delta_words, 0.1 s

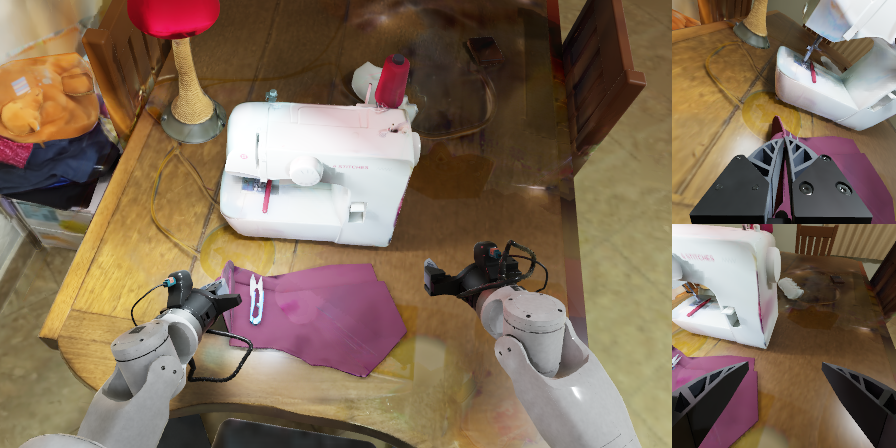R 292 844 446, -15 62 77, 98 0 19, 89. L -119 950 438, 26 59 77, 90 -44 4, 7. Camera 1039, 8 85 52, 100 -10 0

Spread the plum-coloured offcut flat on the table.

R right 0 open 1 L left 26 down 11 near 3 tipaway 1 ccw 1 tipright 14 close 7
